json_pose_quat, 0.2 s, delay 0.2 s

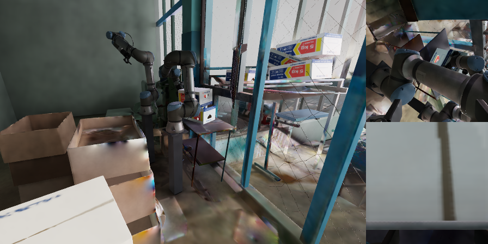R 363 83 784, 16 -50 -85, -98 -20 -7, 88. L 5 593 1177, 47 -58 -66, 55 -40 74, 88. Camera -677 -1432 1173, 53 78 -34, 83 -56 0
{"right": {"position": [0.363, 0.083, 0.784], "rotation": [0.145, 0.739, -0.616, 0.231], "gripper": 0.088}, "left": {"position": [0.005, 0.593, 1.177], "rotation": [0.396, 0.829, 0.380, 0.104], "gripper": 0.088}}

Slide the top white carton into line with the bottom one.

{"right": {"position": [0.368, 0.059, 0.796], "rotation": [0.154, 0.742, -0.614, 0.220], "gripper": 0.087}, "left": {"position": [0.005, 0.593, 1.176], "rotation": [0.397, 0.829, 0.379, 0.104]}}
